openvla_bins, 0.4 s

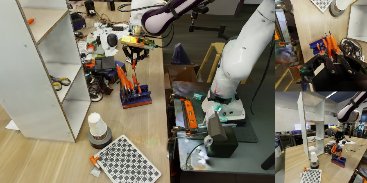R -17 -151 988, -11 73 68, -98 -18 4, 13. Camera 943, 0 -72 -70

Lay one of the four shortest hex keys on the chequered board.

119 177 83 178 111 65 1
